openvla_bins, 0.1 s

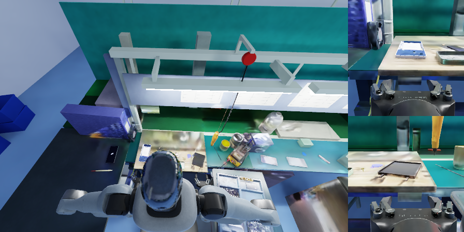R 226 479 1155, 4 -54 84, 100 4 -3, 74. L -273 458 1168, 5 -54 84, 100 5 -3, 75. Camera 1193, 1 -66 -75

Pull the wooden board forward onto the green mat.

127 132 121 128 128 128 185 127 132 121 128 128 128 185
